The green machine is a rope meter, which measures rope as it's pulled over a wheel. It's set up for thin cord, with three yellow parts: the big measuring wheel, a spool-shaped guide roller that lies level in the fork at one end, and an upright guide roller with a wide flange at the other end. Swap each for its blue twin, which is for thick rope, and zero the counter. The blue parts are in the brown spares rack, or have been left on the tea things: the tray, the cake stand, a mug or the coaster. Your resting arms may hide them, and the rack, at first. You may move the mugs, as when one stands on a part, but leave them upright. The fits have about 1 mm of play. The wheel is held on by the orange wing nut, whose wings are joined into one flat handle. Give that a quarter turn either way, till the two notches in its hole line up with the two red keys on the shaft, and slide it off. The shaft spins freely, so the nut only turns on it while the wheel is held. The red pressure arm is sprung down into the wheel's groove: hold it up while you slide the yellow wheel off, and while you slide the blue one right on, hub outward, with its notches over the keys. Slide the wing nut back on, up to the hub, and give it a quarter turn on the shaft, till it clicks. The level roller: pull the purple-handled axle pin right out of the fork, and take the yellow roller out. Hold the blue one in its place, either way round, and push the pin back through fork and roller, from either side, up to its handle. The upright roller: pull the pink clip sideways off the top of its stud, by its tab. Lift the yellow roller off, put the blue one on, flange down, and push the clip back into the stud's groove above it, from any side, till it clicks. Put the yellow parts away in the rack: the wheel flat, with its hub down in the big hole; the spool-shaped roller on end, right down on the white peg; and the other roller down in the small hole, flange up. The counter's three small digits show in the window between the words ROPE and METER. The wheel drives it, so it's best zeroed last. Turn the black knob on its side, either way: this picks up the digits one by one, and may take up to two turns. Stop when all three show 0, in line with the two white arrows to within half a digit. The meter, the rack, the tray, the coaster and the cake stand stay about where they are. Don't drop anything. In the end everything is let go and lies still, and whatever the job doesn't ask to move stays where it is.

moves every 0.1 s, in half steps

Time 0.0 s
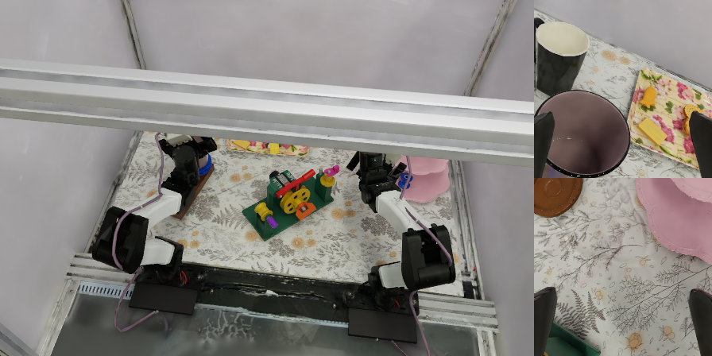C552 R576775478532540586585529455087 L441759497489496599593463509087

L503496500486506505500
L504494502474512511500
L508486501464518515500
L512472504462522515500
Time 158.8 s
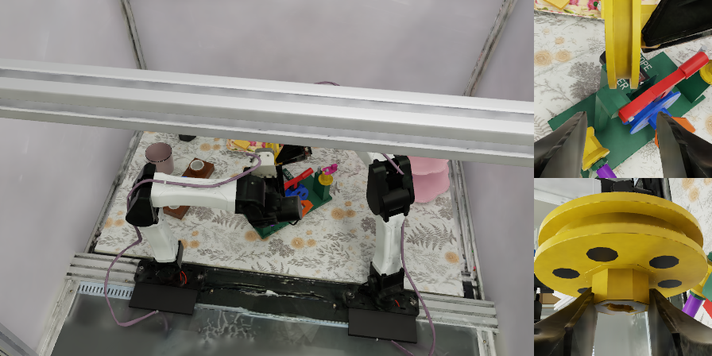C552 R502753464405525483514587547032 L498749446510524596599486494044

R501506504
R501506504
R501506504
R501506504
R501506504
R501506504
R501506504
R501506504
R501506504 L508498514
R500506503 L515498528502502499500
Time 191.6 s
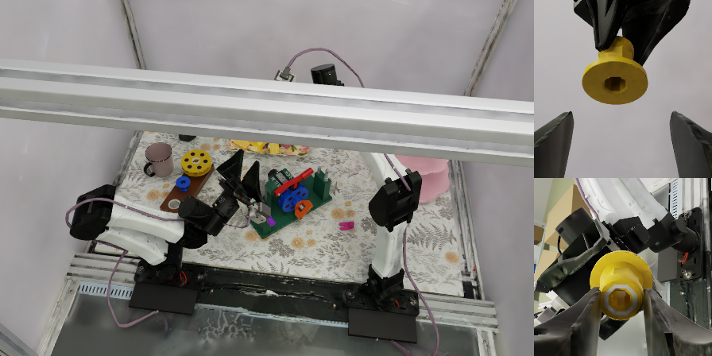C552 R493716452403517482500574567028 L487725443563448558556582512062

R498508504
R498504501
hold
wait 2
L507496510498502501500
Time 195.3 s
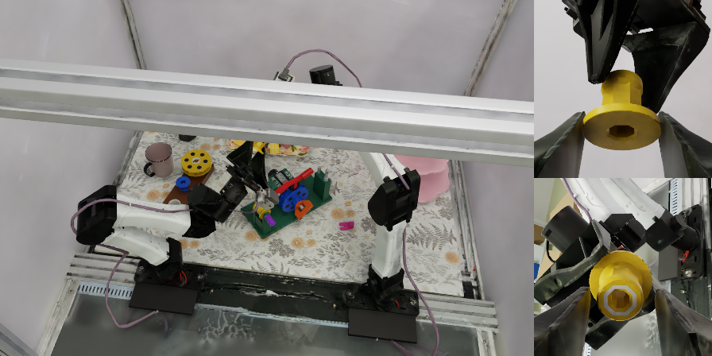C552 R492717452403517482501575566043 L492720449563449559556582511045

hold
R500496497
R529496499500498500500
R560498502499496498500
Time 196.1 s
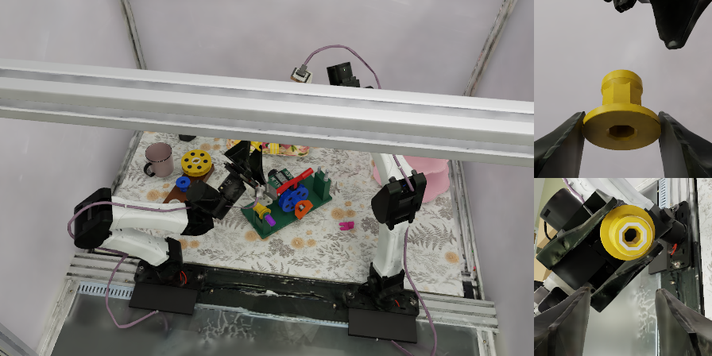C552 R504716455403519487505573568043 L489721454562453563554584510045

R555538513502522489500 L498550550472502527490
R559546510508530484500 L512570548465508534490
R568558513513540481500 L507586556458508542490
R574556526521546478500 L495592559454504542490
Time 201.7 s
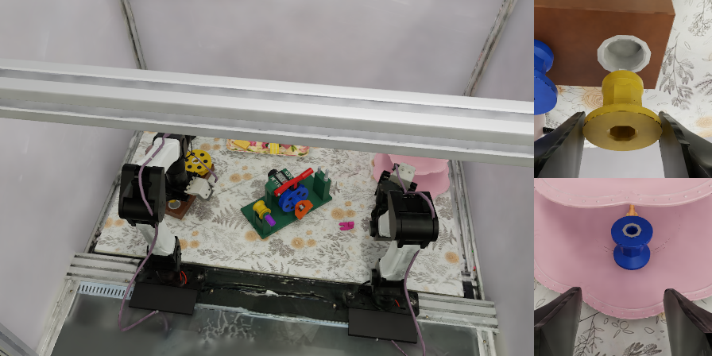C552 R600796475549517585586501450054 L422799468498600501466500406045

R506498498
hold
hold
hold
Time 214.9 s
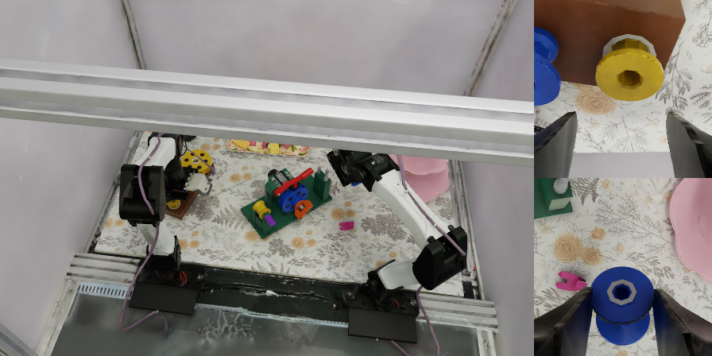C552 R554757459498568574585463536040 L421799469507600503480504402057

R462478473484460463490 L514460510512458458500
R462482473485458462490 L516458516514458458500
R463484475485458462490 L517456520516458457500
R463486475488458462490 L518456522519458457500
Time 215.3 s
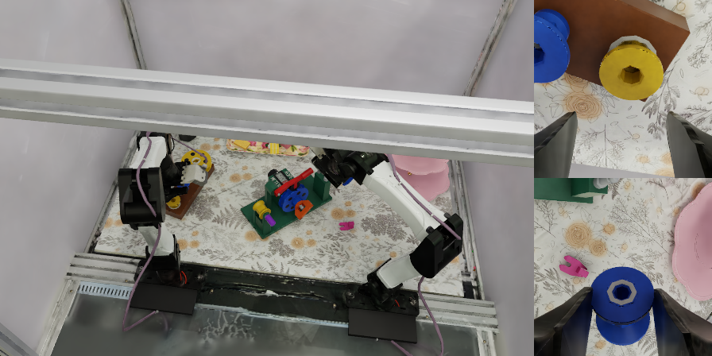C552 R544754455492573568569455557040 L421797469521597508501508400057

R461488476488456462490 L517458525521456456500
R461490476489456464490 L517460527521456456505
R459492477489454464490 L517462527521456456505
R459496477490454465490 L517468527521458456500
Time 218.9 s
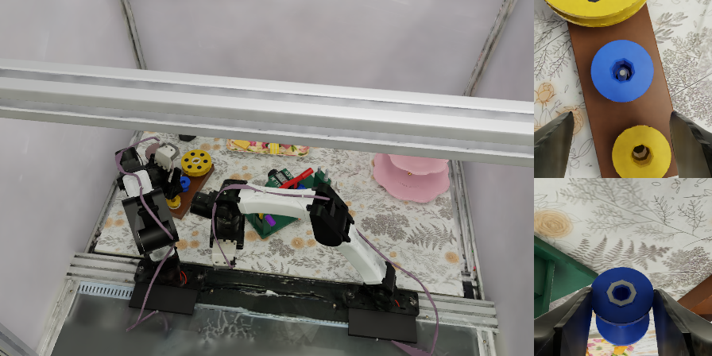C552 R468794432491599511400491502040 L424795477550558564580498440061

R482552485497476492490
R488544489497482495490
R496540488497486495490
R507546485496490491490
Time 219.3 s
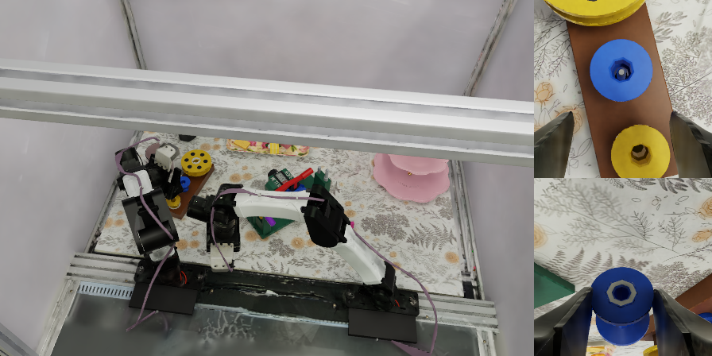C552 R463799432489599511401490493040 L425795477550558564580498440061

R514548485495492489490
R517546486495494489490
R517546486495494489490
R520544486495496489490
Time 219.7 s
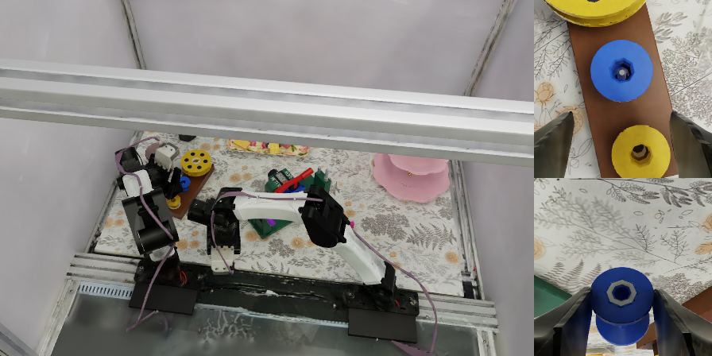C552 R463803431489599511401490492040 L425795477550558564580498440061

R520542486495496489490
R520538486495496489490
R518532485495496489490
R517528486495496489490
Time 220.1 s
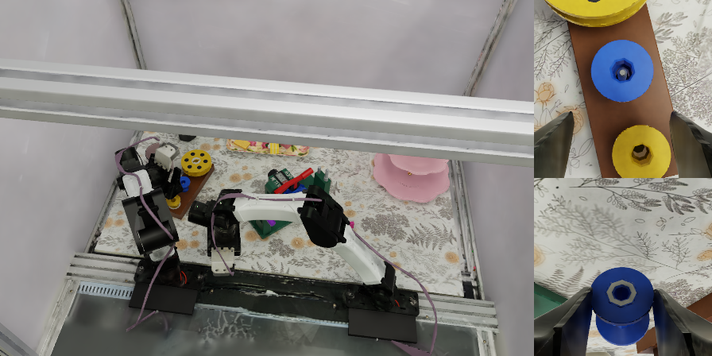C552 R463804431489599511401490492040 L424795477550558564580498440061

R520526486495496489490
R520526486494496487490
R520526486494496487490
R520524486496496488490
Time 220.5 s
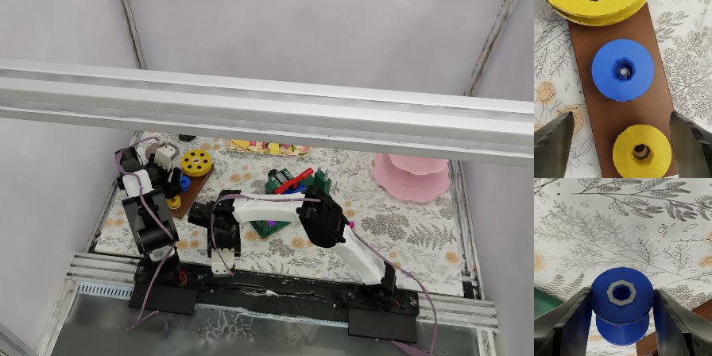C552 R463805431490599510401491492040 L424795477550559564580498440061

R518516487498496490490
R514506492497498492490
R508498497
R504496502
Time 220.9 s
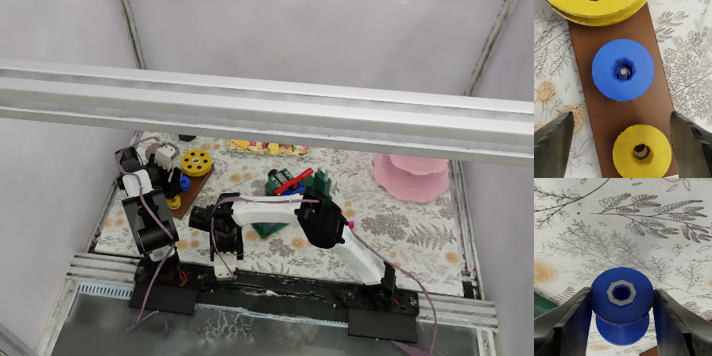C552 R466808429495600508401496490040 L424795477550559564580498440061

R500496503
R496496505
R495496503
R493496505
R495494503
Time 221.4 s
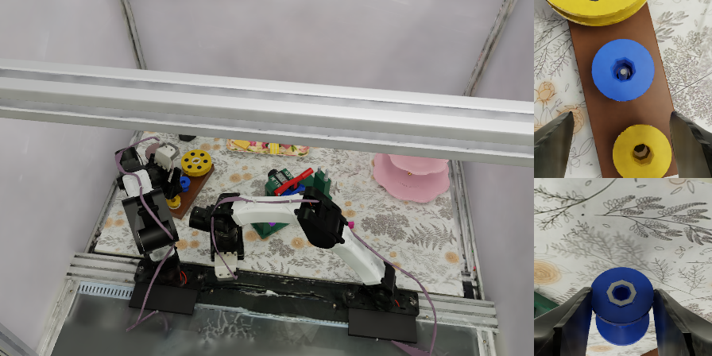C552 R466808429496600508401496490040 L424795477550559564580498440061

R495494503
R494494502
R496496501
R496496501
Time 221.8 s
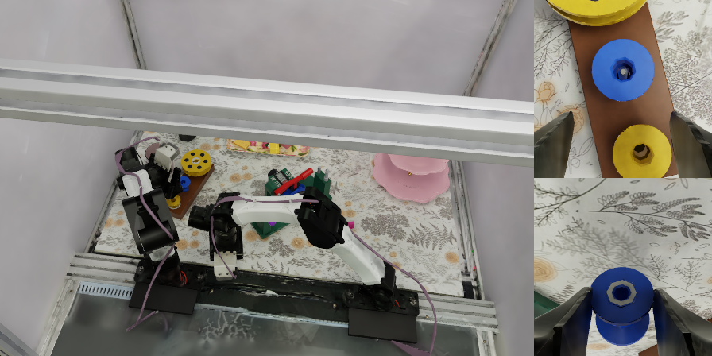C552 R465807429495600508401495490040 L424795477550559564580498440061

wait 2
R498510501 L502506510503498500500
R496520501501500502490 L505512521507498500500
R498528504 L509522523507498500500
R499534506 L513532518
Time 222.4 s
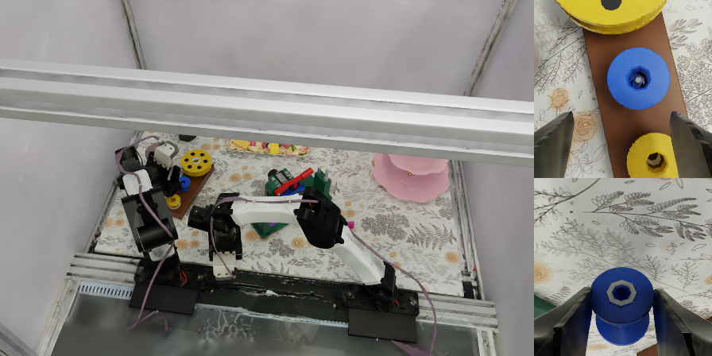C552 R464808429493599508401494490040 L423795480548557567581501441061

R503538505 L521540512
R506536501 L522538511
R506534501499500498490 L522534514
R508532501 L524532513
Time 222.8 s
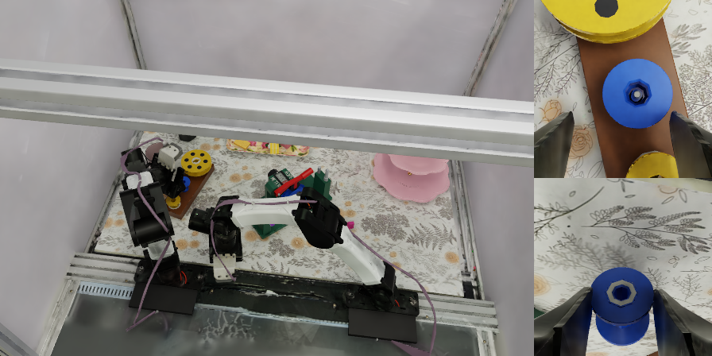C552 R464811429493599508401494490040 L426800483548557566580501440061

R507526500 L521528509498498497500
R508522501 L521526505
R508518501 L517522500
R508516501 L519524496495500496500
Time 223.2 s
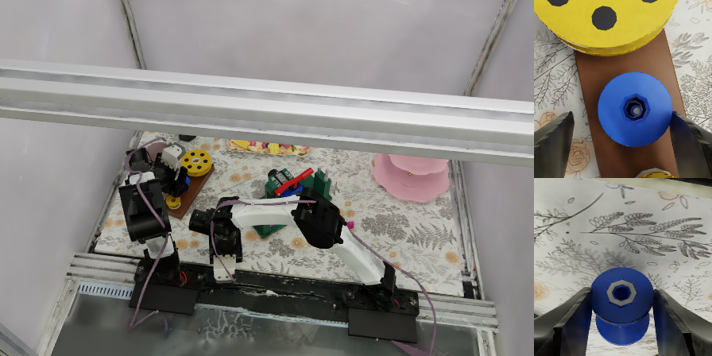C552 R464812429493599508401494490040 L427801484549557566580501440061

R508516501499500496517 L515522494
R508516501499500496517 L514520492
R508514501499500496516 L511516492
R507510503 L513512494
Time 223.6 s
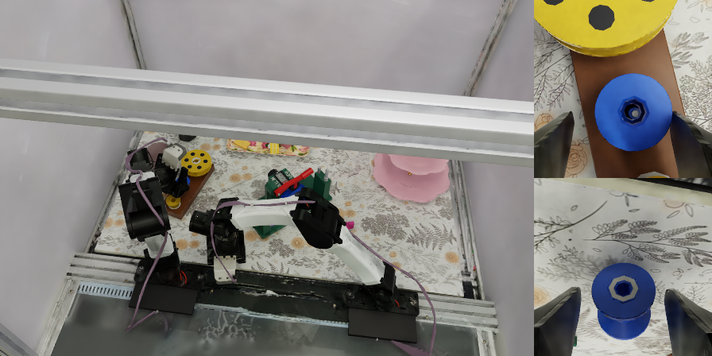C552 R465814429494600508401495490055 L428803485549557566580500440061

R506506501 L511512492
L511512492
L507510493
L503504498
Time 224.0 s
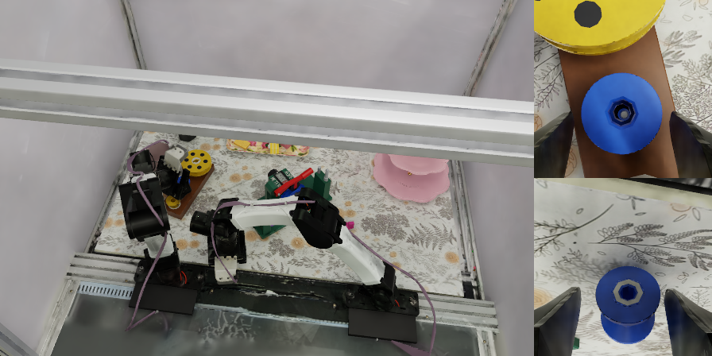C552 R465815429495600508401496490055 L429804484549558565580498440061

hold
R504482499
R509468499499500496500
R512456496
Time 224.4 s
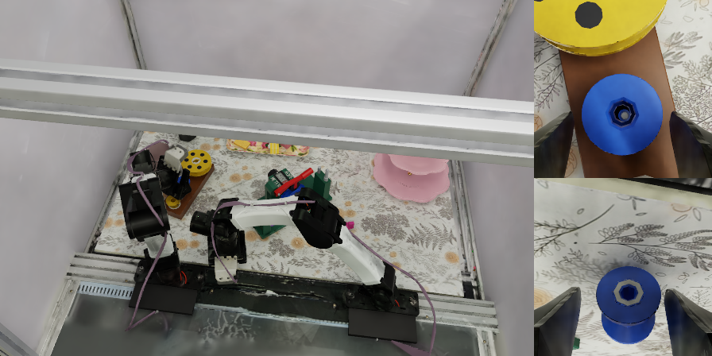C552 R466814429496600507401497490055 L429804484549558565580499441061

R506448498
R498446501
R494446502501500504500
R492448503502500506500
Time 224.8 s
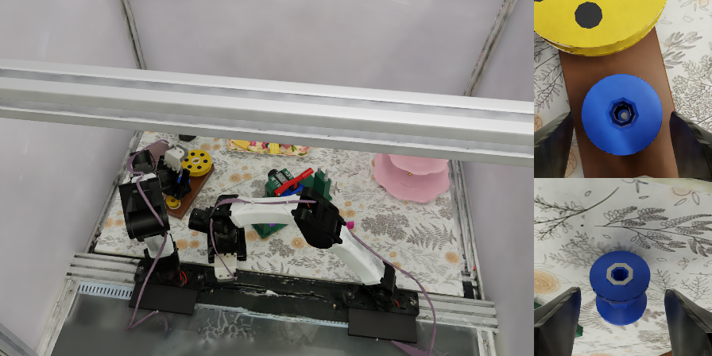C552 R466811429497600507401498490055 L429804484549558565580499440061

R494452502
R492448503502500506500
R488444504503500508500
R492450503503500508500
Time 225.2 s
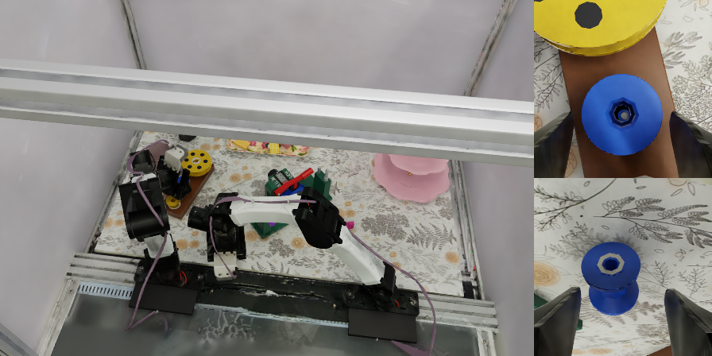C552 R466809429497600507401498490055 L429804484549558565580499440061

R494458502502500506500 L500500500500500500460
R496460501502500506500 L500500500500500500460
R494460502502500506500 L500500500500500500460
R494460502503500508500 L499500498500500500460
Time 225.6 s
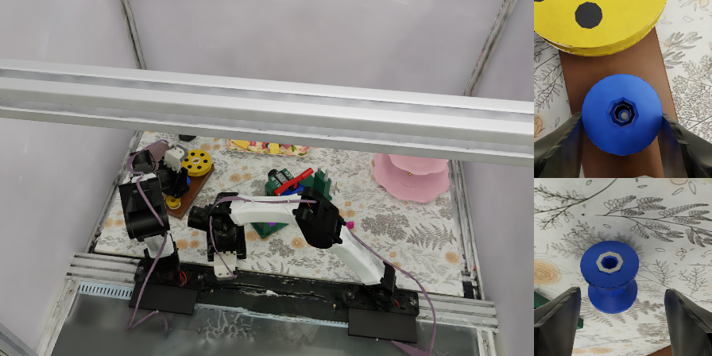C552 R466808429498600507400498490055 L429804484549558565580499441045

R492460503503500508500 L499500498500500500460
R492462503503500508500 L500500500500500500460
R494464502503500508500
R497472502502500506500
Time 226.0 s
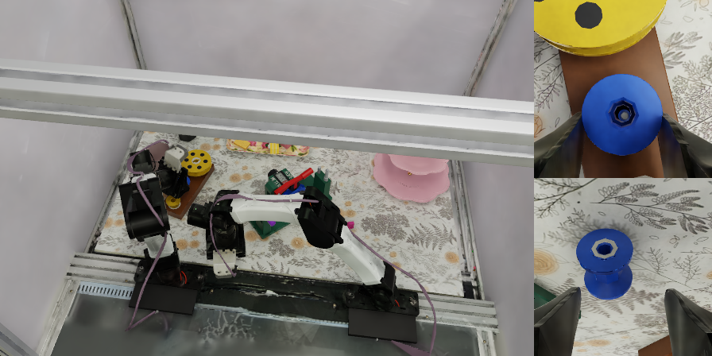C552 R465805429495600508401496490055 L429804484549558565580499441045

R498484501
hold
R500508500
R501512502
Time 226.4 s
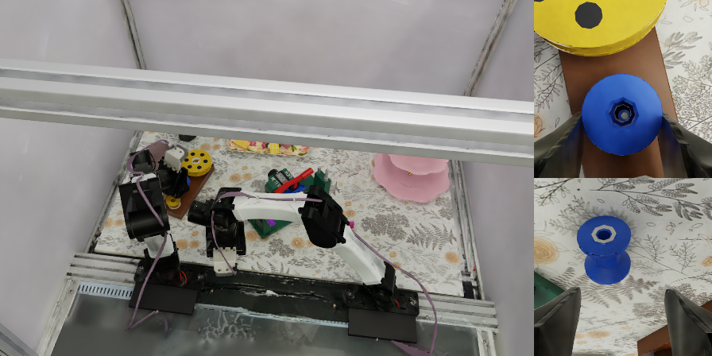C552 R465802429494599508401495490055 L429804484549558565580499441045

R500512500
R500510500
R500510500
R500510500
R500510500
R500510500
R500510500
R503480500498502501500 L501494494
R507450500498502504500 L501486492497500500490
R507446500 L503486490
R519438499493504517500 L501478492494500499490
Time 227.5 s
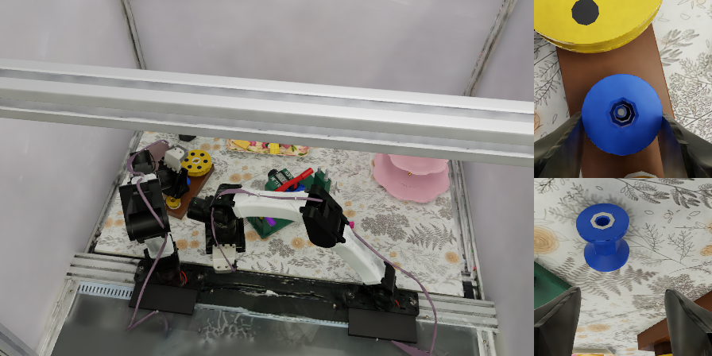C552 R465799430493599508401494491055 L429804483549558565581498441045

R531430495489506530500 L503468493
R540418494487508544500 L504456492493500497490
R531404495486510556500 L506448488492500496490
R517406496486508564500 L513428491494502492490
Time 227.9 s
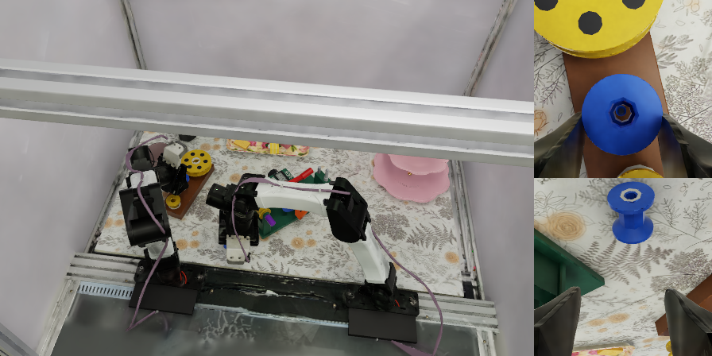C552 R474790431480598503402480497055 L429798483549559565581498441045

R510420493485508562500 L519414492496502488490
R507434493484506558500 L538408481491504480490
R504440492485506555500 L554406472487506470490
R499446491487504548500 L559422466483508468490
